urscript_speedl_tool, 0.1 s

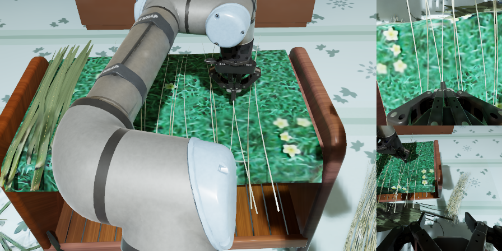R 323 418 375, 2 88 48, 100 1 -5, 88. L 88 610 732, 0 100 -1, -99 0 12, 1. Camera 662, -3 70 72, 100 5 0

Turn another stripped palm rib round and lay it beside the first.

speedl(in_tool([0.000, 0.000, 0.000, 0.00, 0.00, 0.00]), a=5) # right
rq_move(0) # right
speedl(in_tool([-0.010, 0.048, -0.030, 0.00, 0.00, 0.00]), a=5) # left
rq_move(255) # left
